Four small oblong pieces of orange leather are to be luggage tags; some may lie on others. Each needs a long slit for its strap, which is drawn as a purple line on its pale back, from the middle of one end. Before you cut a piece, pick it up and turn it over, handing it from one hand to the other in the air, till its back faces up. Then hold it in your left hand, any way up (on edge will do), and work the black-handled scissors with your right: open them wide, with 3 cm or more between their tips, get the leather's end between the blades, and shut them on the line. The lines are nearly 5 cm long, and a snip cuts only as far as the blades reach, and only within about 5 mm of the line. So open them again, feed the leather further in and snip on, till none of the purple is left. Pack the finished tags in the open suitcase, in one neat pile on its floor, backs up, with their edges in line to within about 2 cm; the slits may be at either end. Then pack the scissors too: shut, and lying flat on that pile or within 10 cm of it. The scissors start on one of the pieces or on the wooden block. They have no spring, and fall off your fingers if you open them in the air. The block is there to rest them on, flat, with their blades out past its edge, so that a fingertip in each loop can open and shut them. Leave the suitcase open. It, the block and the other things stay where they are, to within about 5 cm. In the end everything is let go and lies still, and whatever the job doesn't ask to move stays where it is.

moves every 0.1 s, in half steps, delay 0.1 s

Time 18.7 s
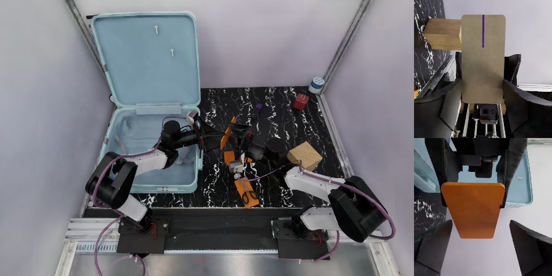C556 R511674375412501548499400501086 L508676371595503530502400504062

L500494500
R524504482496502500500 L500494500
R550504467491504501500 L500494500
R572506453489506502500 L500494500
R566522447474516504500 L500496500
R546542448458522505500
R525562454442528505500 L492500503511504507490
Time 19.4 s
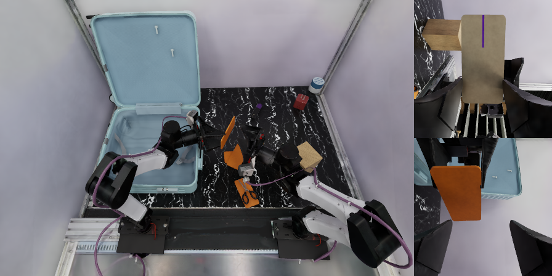C556 R520667368414496551504400499086 L508675371595502530501400503062

R521574461435534505500 L484502505518508514490
R527582471431540503500 L476502508526514524490
R531580478431546503500 L472502508531516528490
R535568481434548503500 L469506503532520529490
R535548481440550506500 L469514496530522533490
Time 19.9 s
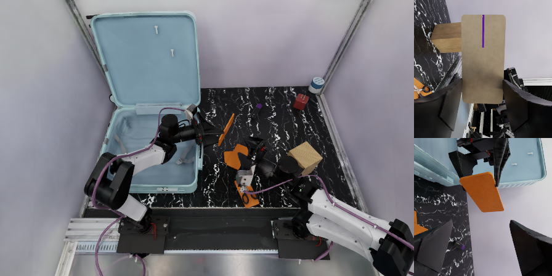C556 R520672358420507560511404525086 L506674374596504527507401491062

R538538481444552509500 L470522493528522534490
R538538481444552509500 L467524492527522535490
R538544481446552508460 L466522491526522534490
R538546481447552509460 L463522490526522534490
R533550482447550509461 L463522490526524534490
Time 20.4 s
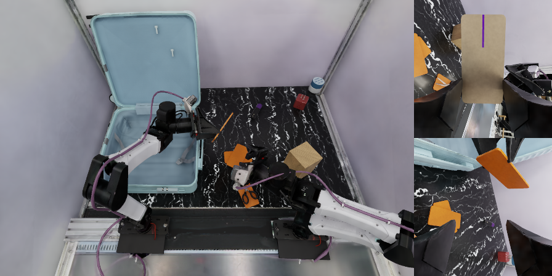C556 R523677352435525572526418552062 L501673376597517520523409466062

R532552480447550509488 L464524487526524534490
R531552481449548508493 L463526485523524533490
R528550478450548510500 L463532485521524534490
R527552476450546510500 L462538488517524534490
R525554475450546510500 L463540490517522534490
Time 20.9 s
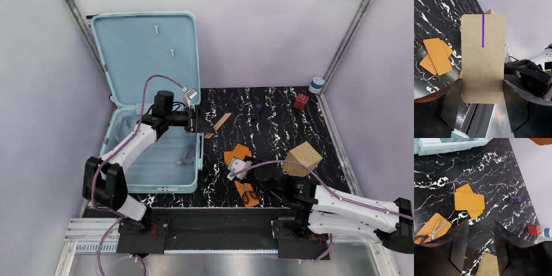C556 R525684348451544575544438565037 L496671378594530516533425443062

R525554475451546509500 L461540491517522534490
R523554476451544509500 L460540489517520534490
R522554475451544509500 L458536493518518536490
R522552475451544509500 L458536493519518535490
R519554474450542510500 L458534493518518536490
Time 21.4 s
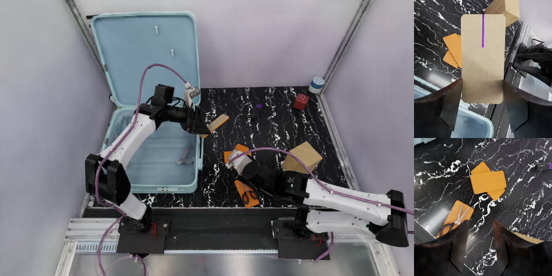C556 R527692344464562570563461567037 L492672379589543512537444426062

R519556474448542511500 L456534494518518536490
R518556472448540511500 L456534494518518536490
R515554467448538511500 L456534494518518536490
R512556467448538511500 L458534493519518535490
R511558465448538511500 L458530493519518535490
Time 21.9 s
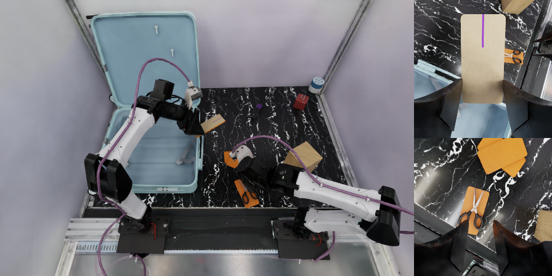C556 R529701341474578558580484557037 L486673381582556515537468413062

R510572468448536511500 L461530494518518533490
R510584468451534509500 L461526494516516533490
R510578470461526505500 L469524491510512527490
R511582472471516502500 L474524488505510523490
R506572482481508500500 L481522484502510518490
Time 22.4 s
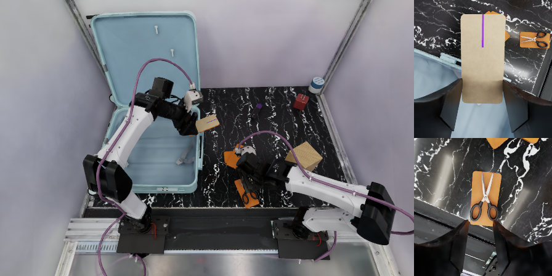C556 R530711337478589541591503542037 L481674383573565519534490407062

R504566491490506499500 L485518483500510514490
R506560494493504497500 L487514482498508513490
R506554494494504499500 L488512481497506511490
R507546496 L490510480496506509490
R507542496 L492510479495506508490
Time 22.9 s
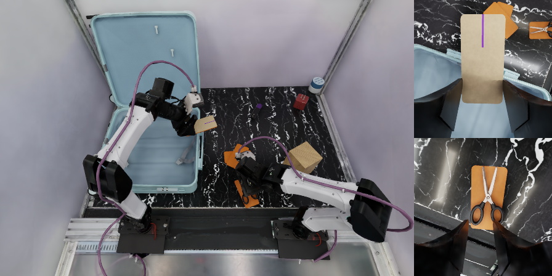C556 R530719336479590538592505539037 L479676384569569521532497405062

R508540495 L492508479495506508490
R510540494495502496500 L493508478493504507490
R512540493495502496500 L493506478493504507490
R514538492494502494500 L493506478492504505490
R515532493496502493500 L493506478492504505490
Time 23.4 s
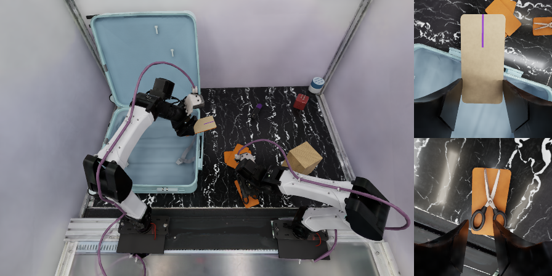C556 R529723336477590538592507539037 L478676384567570522530501405062

R515526493496502493500 L495508477490502504490
R516524492496502493500 L495508477490502504490
R518524491496502493500 L496506479490502504490
R520524490496502493500 L498504485494502501490
R518520491496502493500 L499502491
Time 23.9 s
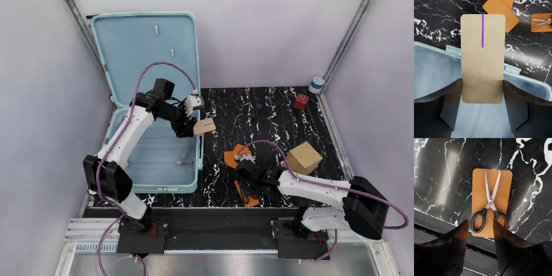C556 R529725336477590538592507539037 L477677382566572519529499404062

R511512495497502495500 L500500496
R504504500
hold
hold
hold
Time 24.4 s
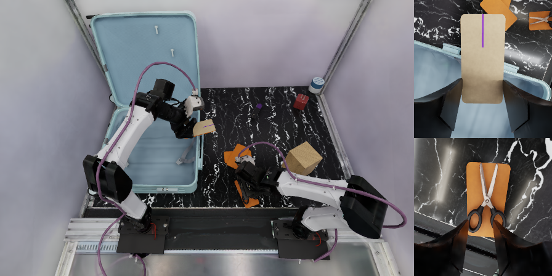C556 R531727335479591536592506538037 L477677382566573518529498404062

R504504502498500497500
R507510503495500492500
R507510503495500492500
R503510501495498492500
R500504500497498495500
R500506500497498495500
R502508499496498493500
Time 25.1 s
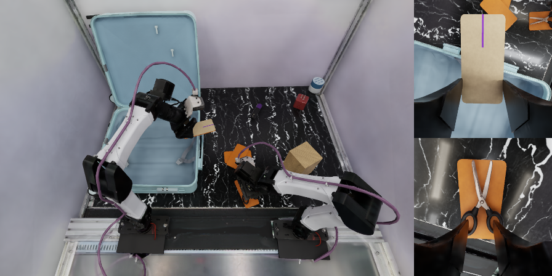C556 R533730335485593533593502537037 L477677381566573518529498404062

R500504500497498495500
R500504500497498495500
R500504500497498495500
hold
R500504500497498495500
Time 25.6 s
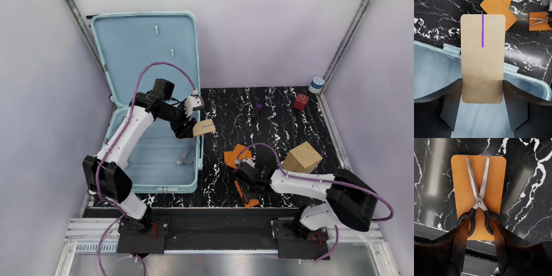C556 R534733334488594531593500537037 L477676382566572519529498404062

R502506499496498493500
R500500500500500500500
hold
R500498500
hold
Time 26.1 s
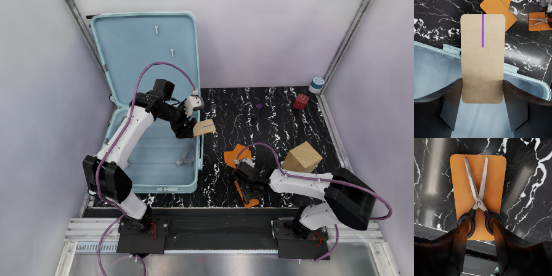C556 R534733334489595530593499537037 L477677381567572518528498404062

R500498500500500500463
R500498500500500500463
R503498501500500500475
R502498499500500500485
R502500499500500500485
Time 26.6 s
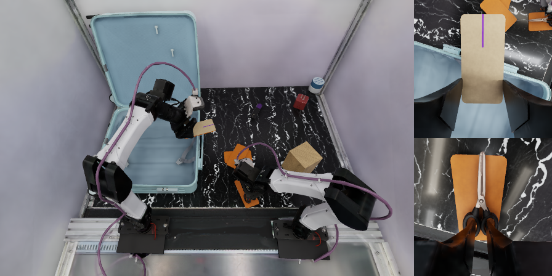C556 R534733334489595530593500537016 L477677381567572518528498404062

R502500499500500500485
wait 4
R504456502502498499490
R507412503502496499490
R515372509502488499490
R514344519506480501490
R525342517503474498490
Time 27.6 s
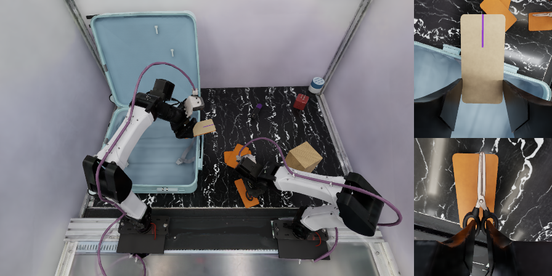C556 R535722336488594532593500536016 L477677381567572518528498404062

R536354506499468491490
R551366506495464489490
R561372511495462489490
R574402520496462490490
R576428524496462493490
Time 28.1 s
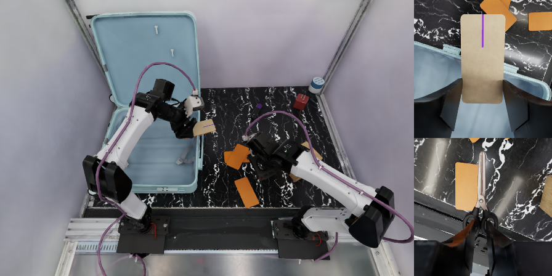C556 R542696343485593534589498546016 L477677381567572518528498404062

R573454523497462495490
R567466529499462498490
R563470536501460502490
R558472544504460502490
R557472550505460504490
